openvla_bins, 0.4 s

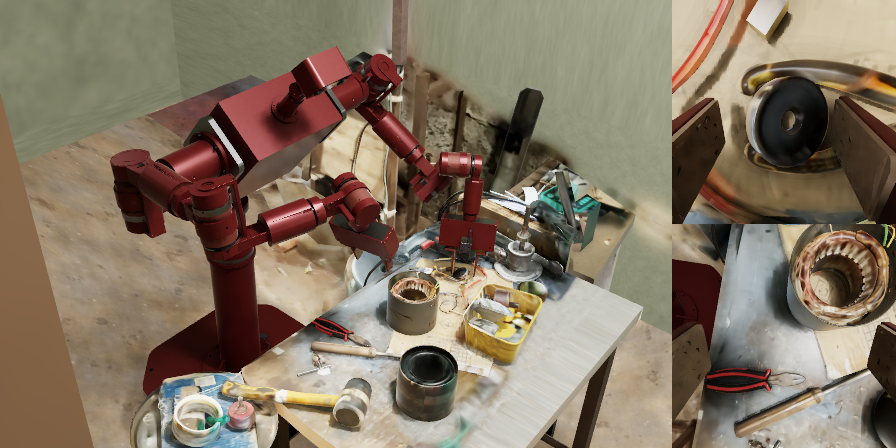R 86 79 1784, 24 55 80, 83 31 -46, 73. L 335 118 2047, -6 93 36, -97 -14 21, 49. Base. Camera 1283, 0 -83 -56

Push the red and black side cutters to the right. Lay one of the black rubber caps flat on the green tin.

128 128 128 128 128 128 253 127 131 129 131 129 119 168 128 128 128
